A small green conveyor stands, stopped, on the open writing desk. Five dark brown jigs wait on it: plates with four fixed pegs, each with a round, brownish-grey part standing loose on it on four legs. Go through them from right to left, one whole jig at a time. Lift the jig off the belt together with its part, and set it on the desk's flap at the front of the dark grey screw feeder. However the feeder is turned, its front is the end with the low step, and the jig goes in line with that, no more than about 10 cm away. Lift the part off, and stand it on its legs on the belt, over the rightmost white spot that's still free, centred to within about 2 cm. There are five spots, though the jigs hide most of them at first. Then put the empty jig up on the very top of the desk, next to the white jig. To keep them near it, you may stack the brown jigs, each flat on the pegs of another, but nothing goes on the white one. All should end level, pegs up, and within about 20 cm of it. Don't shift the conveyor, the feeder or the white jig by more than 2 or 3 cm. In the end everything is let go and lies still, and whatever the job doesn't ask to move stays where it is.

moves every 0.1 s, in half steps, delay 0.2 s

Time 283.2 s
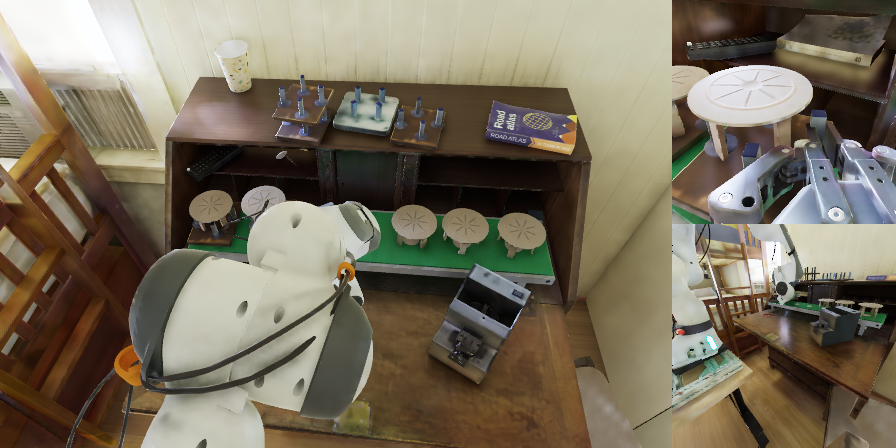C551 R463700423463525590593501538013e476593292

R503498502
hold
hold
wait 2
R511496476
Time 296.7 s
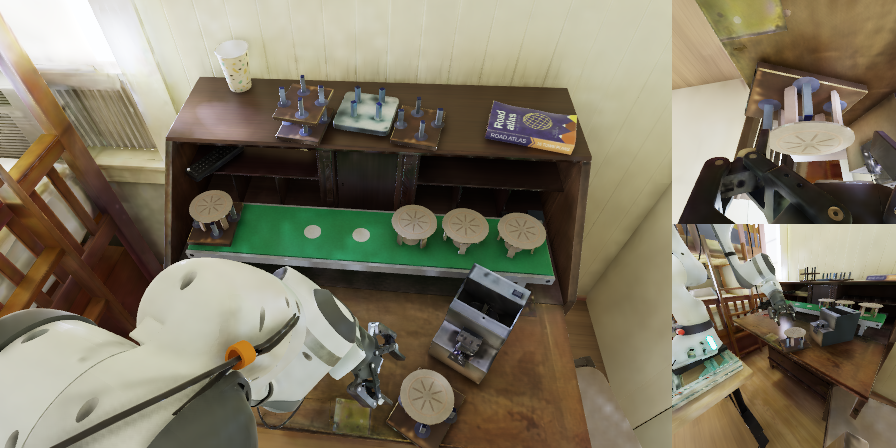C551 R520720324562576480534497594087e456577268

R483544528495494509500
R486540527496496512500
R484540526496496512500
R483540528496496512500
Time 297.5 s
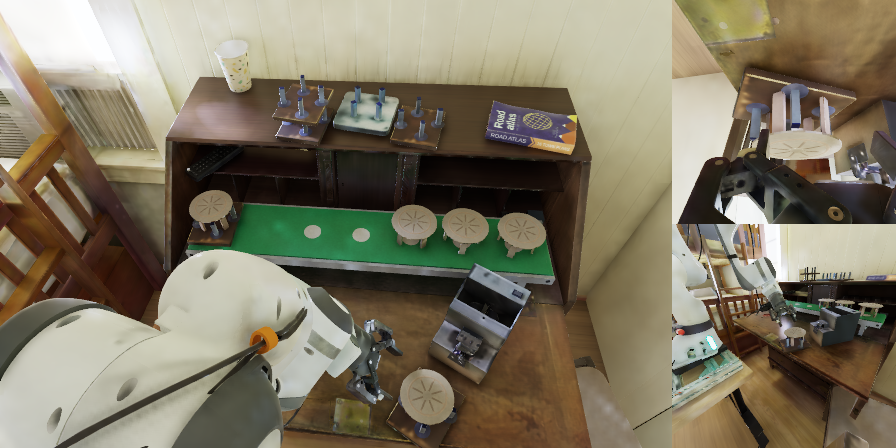C551 R520722327564575482530497595087e460579271

R495514493496498505500
R498504493
R502496494
R504494495
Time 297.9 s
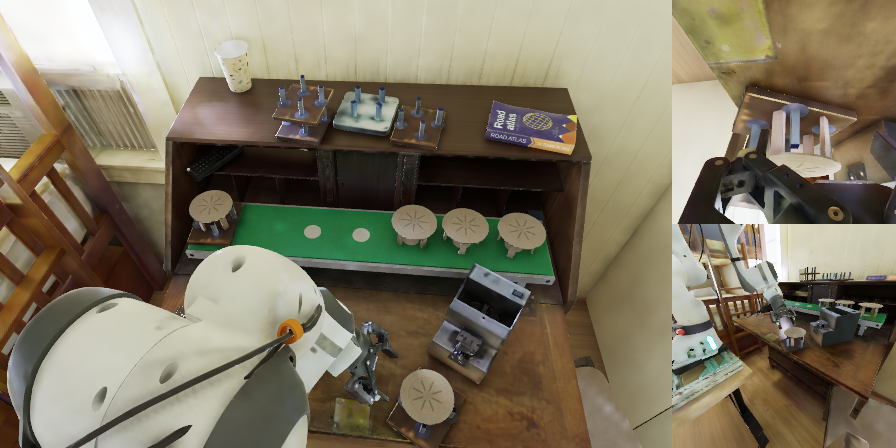C551 R518727328561577481530500596087e463580274

R504494495
R504494495
R504494495
R502494497
R502494497
R500494497
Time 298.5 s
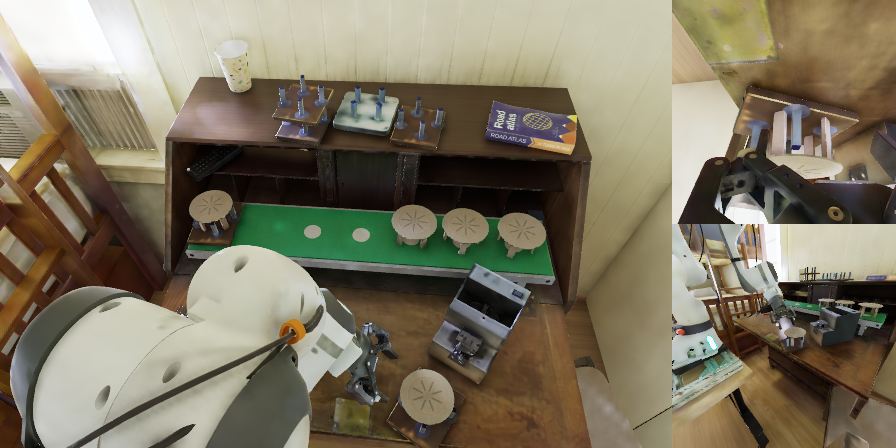C551 R518727328561577480530501596087e464580274

R500496497
R497498498
R495500496
R495500496
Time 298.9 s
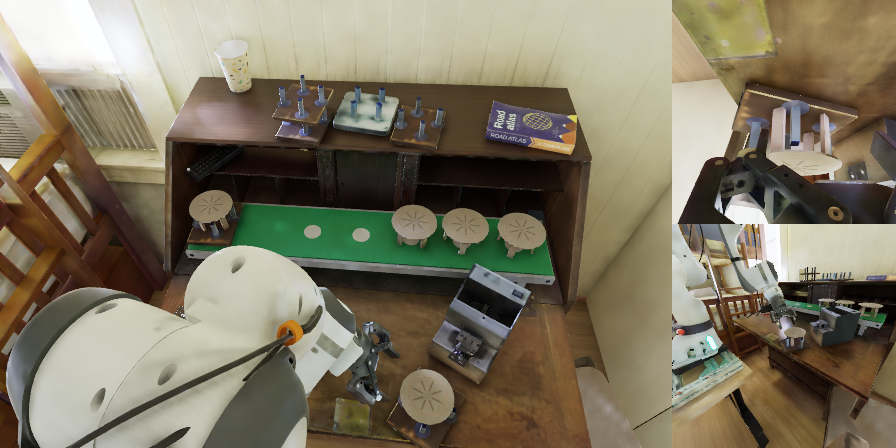C551 R519726328561576481530500596087e463580273

R495502496
R496502499
hold
R498500503
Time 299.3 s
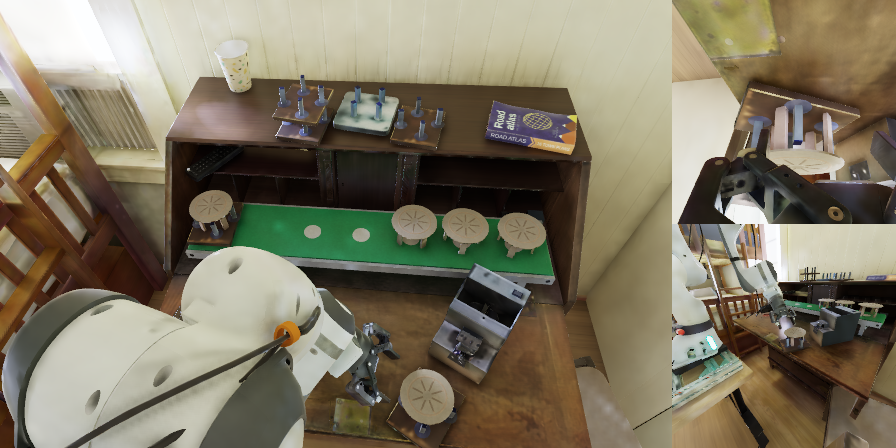C551 R519726327562576480530501596087e463580273

hold
hold
hold
hold
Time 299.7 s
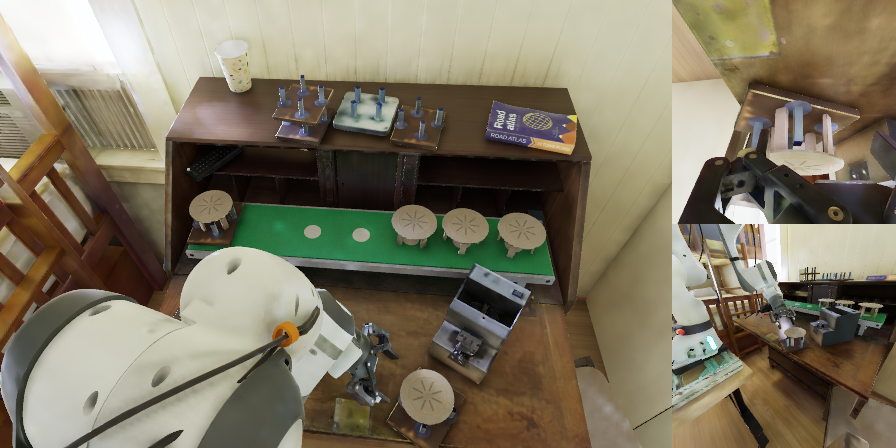C551 R518726327561577481529500596087e463580273

hold
R504504498500514500500
R510508497500526500500
R512510497500538500500
R517512501498544499500
R525530497497534500500
R528546494497524500500
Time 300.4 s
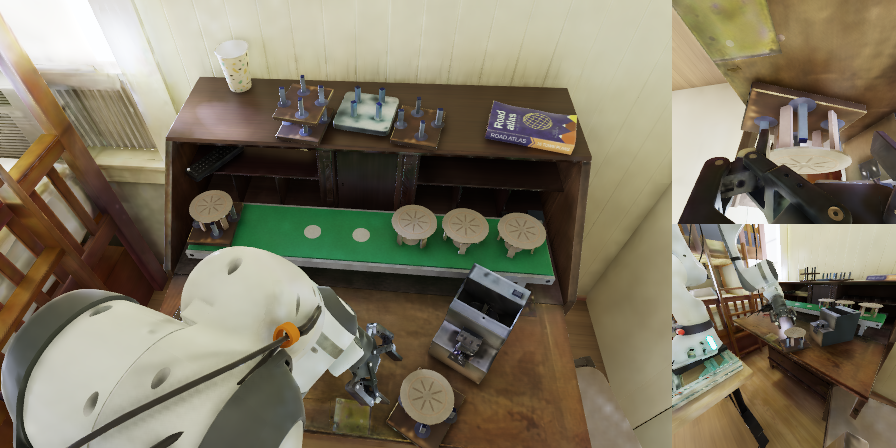C551 R519725326559577476538500593087e463580273

R527556488497516500500
R523548490497512500500
R525542494497510498500
R525534497498508499500
